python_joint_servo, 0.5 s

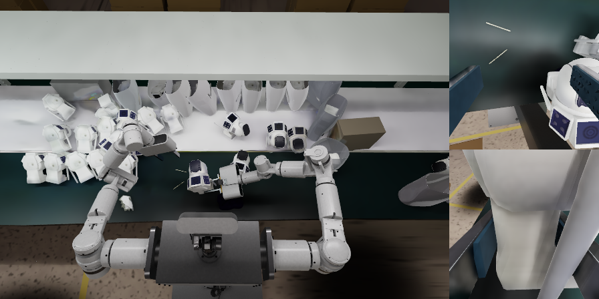R joints -7 85 -28 -76 11 -20 59, 354 51 169, -8 91 -40, 98 15 15, 40. L joints -151 -85 129 -102 -60 121 -75, 457 223 307, 9 -27 -96, 7 -96 28, 76. Camera -108 -45 1406, 48 0 -88, 1 -100 0
right.servo_j([-0.130, 1.487, -0.484, -1.333, 0.188, -0.344, 1.035])
right.gripper.move(0.040)
left.servo_j([-2.634, -1.485, 2.254, -1.776, -1.050, 2.105, -1.302])
left.gripper.move(0.076)

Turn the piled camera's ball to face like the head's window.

right.servo_j([-0.108, 1.072, -0.496, -1.601, 0.191, -0.484, 0.911])
right.gripper.move(0.023)
left.servo_j([-2.636, -1.479, 2.249, -1.782, -1.057, 2.111, -1.305])
